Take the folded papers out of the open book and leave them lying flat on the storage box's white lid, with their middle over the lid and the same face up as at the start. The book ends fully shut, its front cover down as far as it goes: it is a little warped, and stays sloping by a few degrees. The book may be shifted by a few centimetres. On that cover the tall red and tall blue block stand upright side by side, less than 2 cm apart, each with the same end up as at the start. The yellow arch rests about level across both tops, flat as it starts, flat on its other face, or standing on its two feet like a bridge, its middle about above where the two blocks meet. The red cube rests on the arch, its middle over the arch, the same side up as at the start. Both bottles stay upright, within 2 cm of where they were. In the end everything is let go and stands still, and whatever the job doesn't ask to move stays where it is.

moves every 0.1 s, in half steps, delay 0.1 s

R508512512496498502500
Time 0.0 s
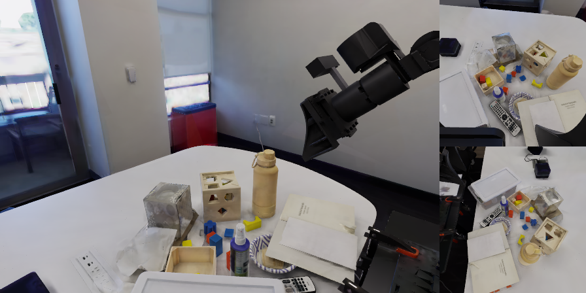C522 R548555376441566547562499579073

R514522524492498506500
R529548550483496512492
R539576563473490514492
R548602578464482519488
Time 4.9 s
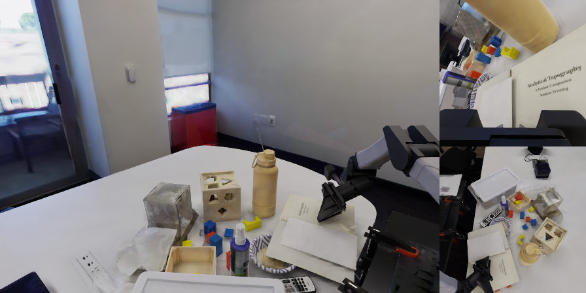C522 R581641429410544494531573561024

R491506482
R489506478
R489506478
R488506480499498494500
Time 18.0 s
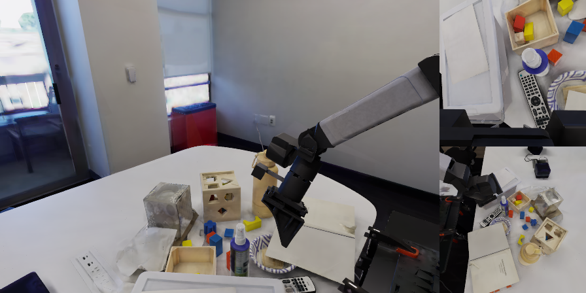C522 R539611370454587484526531592038

R620578590605522457500
R604562587603520463505
R590548589599518467500
R560526569586518477500
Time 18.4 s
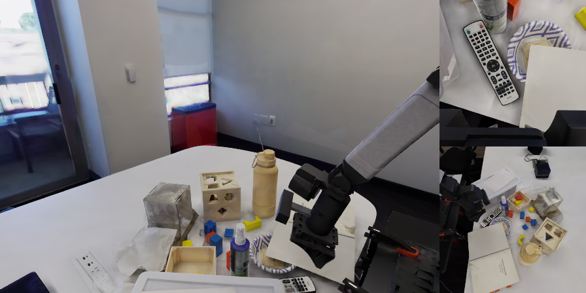C522 R562629374480595523534485593042

R535516549574516483500
R506510515553512489500
R489508488536512493500
R486510501531514497500
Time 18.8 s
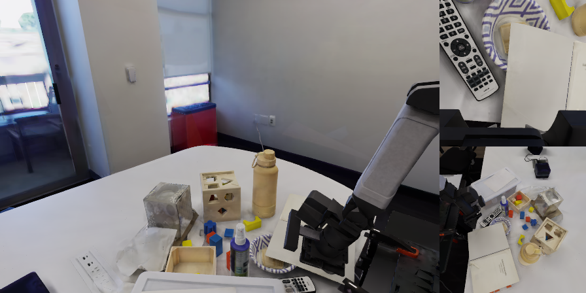C522 R569636377493587549532456584043

R493518518528516497500
R499514530525514497500
R495504532523510501500
R489490527519508505500
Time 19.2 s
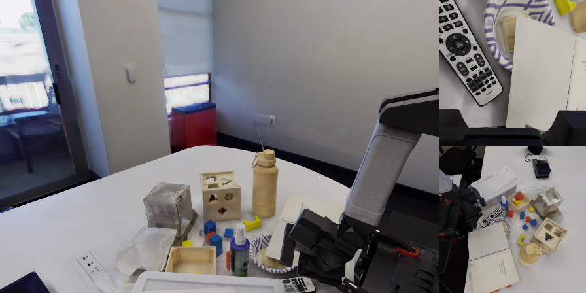C522 R569641376500583556532447579043

R487486523516506508500
R490486515512504507500
R494490511511504506500
R496490507509504505500
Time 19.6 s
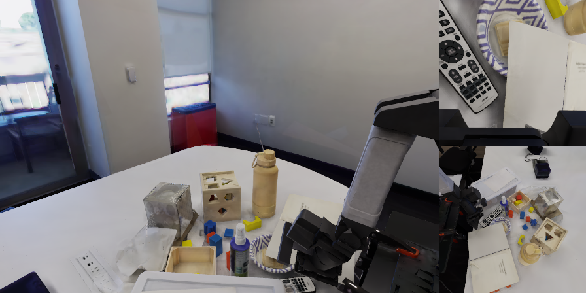C522 R568641378499581559533445576043

R498490506507504504500
R501492506506504502500
R500494503
R502496501
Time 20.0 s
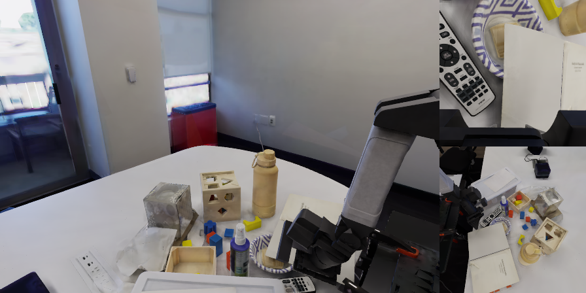C522 R567640379499579561535443574043

hold
hold
hold
R497496500
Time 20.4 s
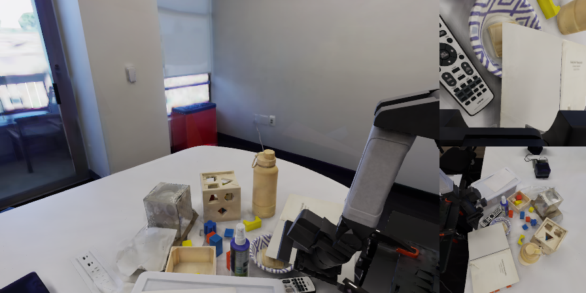C522 R568640379500579562536442574043

R497496500
R499508504
R500518510
R501528514
R509540518
R512544520
R509542523
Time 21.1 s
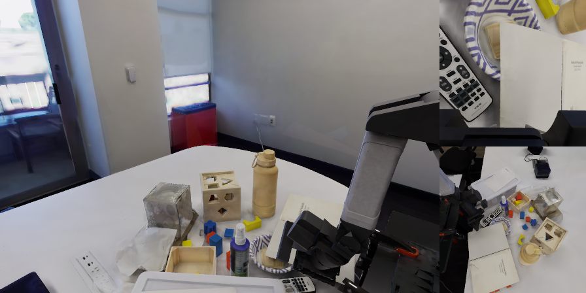C522 R568643381500578563537442572043

R504530524498494499500
R500522526499492502500
R497514523499492502500
R499512523500494500500
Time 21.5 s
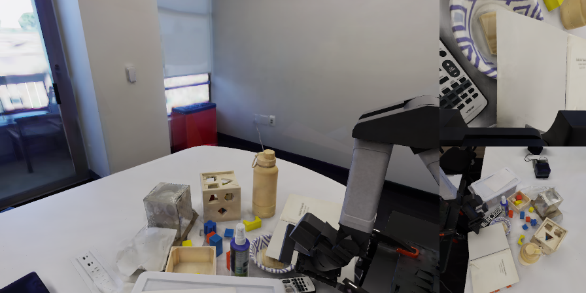C522 R570646383500578562537442573043

R500510518
R503508515
R501490514
R503472513
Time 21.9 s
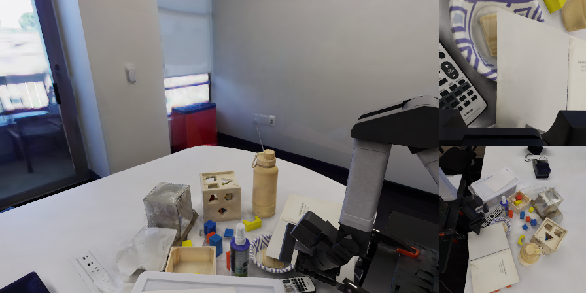C522 R570647384498579561536443574044

R506442515
R509414518
R514394524503498497494
R524390525499498494494
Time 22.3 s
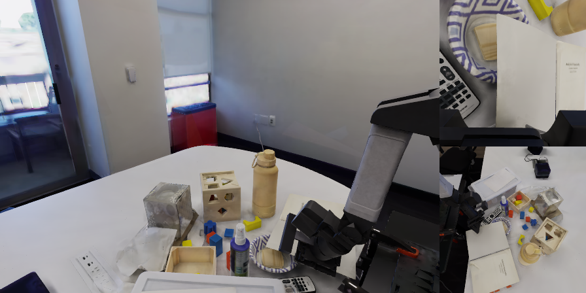C522 R569638385496579562538444574044

R539386537500498487485
R556360571510504485492
R555374581490500497491
R557406570466492503500
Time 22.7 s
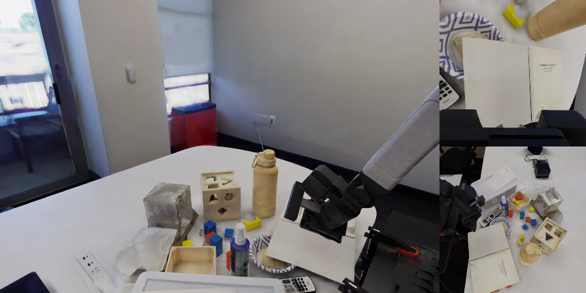C522 R572619393495577563542444572026

R565440563445482517489
R561460555435474529500
R551478552433468544494
R538494549435466555500
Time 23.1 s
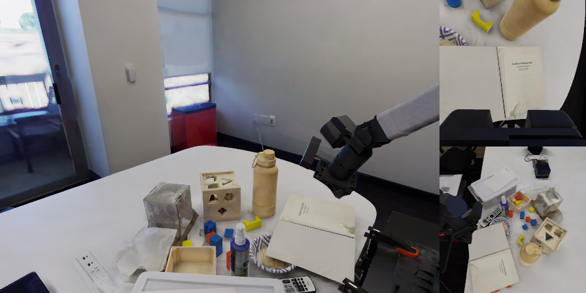C522 R585603412488584552550460577013

R527520543432466561500
R522534533433468567500
R519542536440474567500
R520544542447480568500
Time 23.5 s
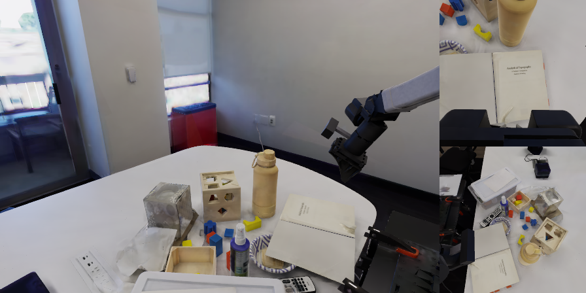C522 R596602428462588529551494586015

R520554545466484560509
R520562548481488554509
R514572537493492546514
R511580543501494542507
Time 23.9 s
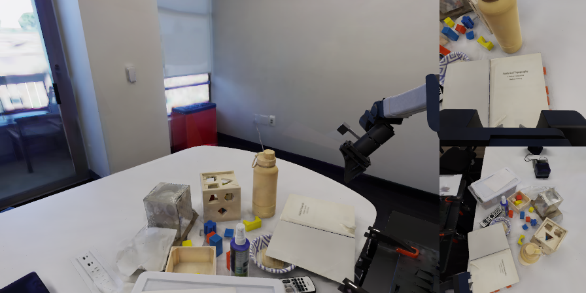C522 R605611440440578517548518586025

R506584541503496534513
R506588543506496528508
R502586538506496521510
R502582533506496515505
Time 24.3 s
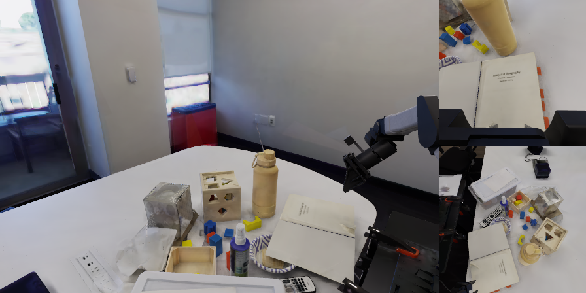C522 R608624447430569517545525586040

R501572524505496509505
R501566521505498509500
R501552514504498508500
R501542511504498508500
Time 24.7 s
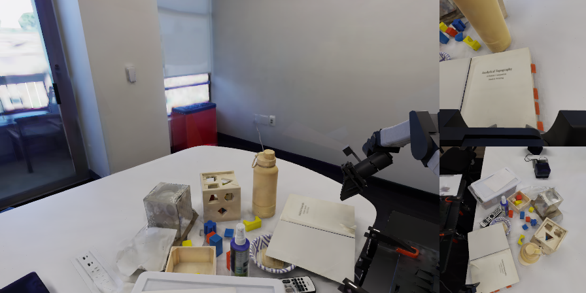C522 R609634450428568517544525586044

R501528506502498507500
R499520504502498507500
R499516502502498507500
R497518500502498507500
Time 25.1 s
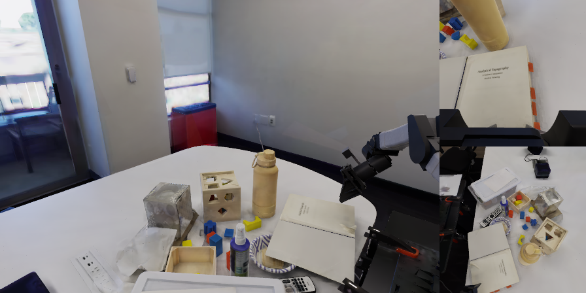C522 R609636451428567518544524587044

R497520497499498507500
R497520497499498507500
R498520496498498506500
R499512494
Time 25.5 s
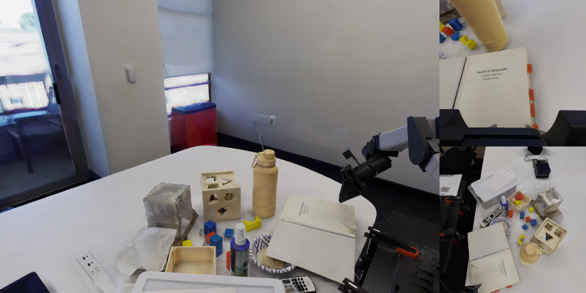C522 R609637452427566518543524587044

R499504494
R498496499
R499494502
R499494502
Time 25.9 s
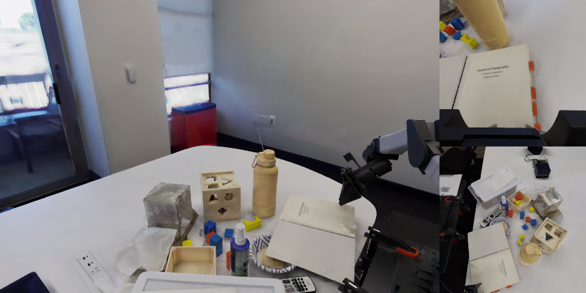C522 R609639451426565517542526587044

hold
hold
hold
R500482500
R500464500
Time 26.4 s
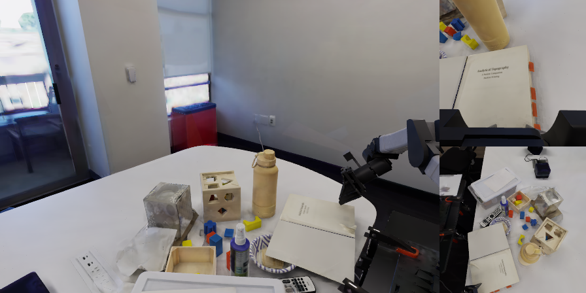C522 R609638451426565517542526587044

R494436492503502497500
R489406488507502495500
R465392461515502491500
R446390449526504487500
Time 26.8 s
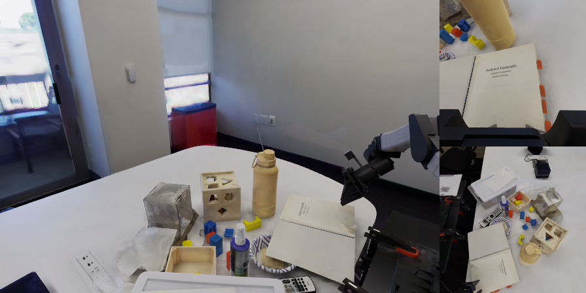C522 R608634446425565514542530586044

R421404426531504484500
R409420428536504481500
R408434430541506474500
R415438433545510470500
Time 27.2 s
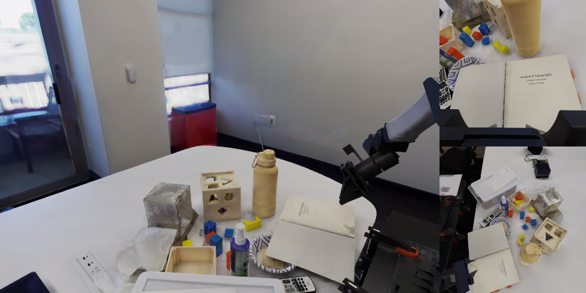C522 R594621426428568517542523588044

R418442433552514462500
R419444434557516456500
R419450431563518448500
R423456430567522443500
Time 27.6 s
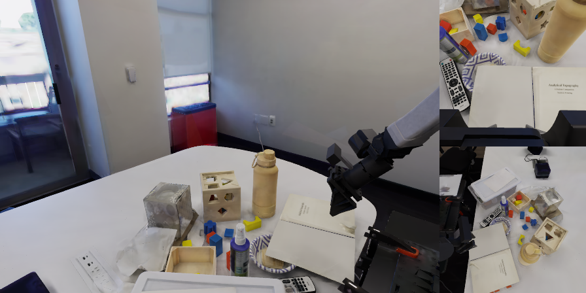C522 R578615405441576528540498591044

R433470430566528441500
R446480427566532438500
R481516441555540445500
R516548451545544451500
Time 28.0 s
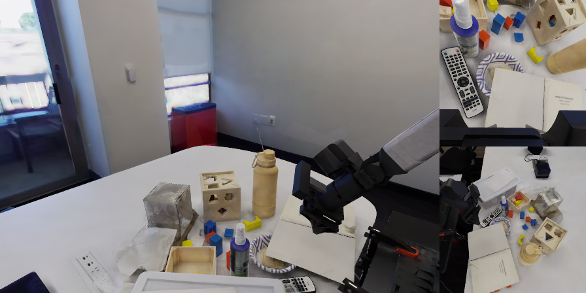C522 R559613386462579547529462588044

R551584472526546462500
R568600480515542469500
R555586486512534482500
R534572489510526490500
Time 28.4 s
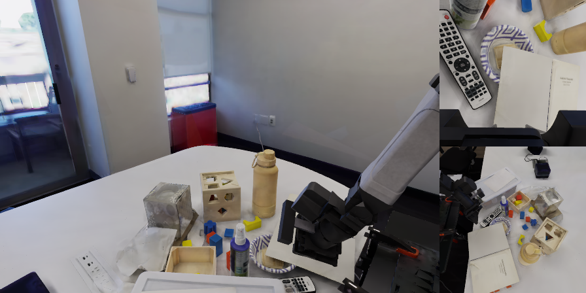C522 R564628379490581558529447580044

R515554494511520499500
R506542502512516502500
R498524512512512504500
R492512516511508506500
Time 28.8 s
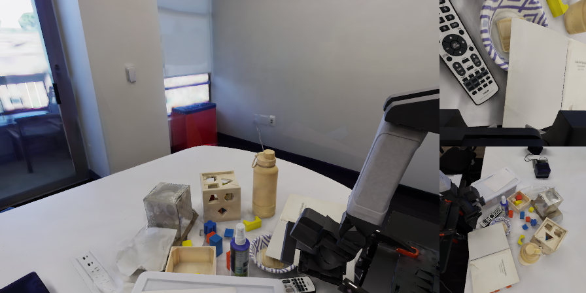C522 R569639376500582558532445577044

R488500518511506509500
R486494517511504509500
R491492511511504506500
R495494509507504504500
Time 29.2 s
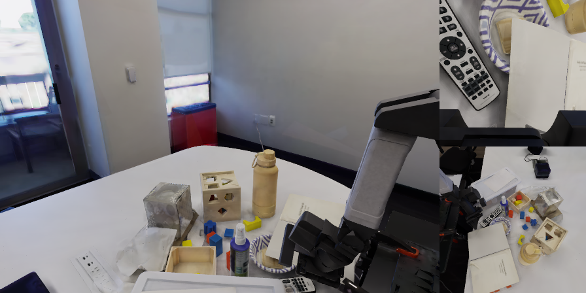C522 R568641377499581559533445576044

R499494507507504501500
R499494507507504501500
R498494506506504502500
R499496504
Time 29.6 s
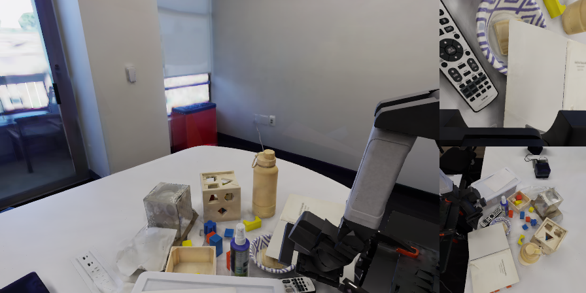C522 R568641378499580560534443575044

R499498504
hold
hold
hold
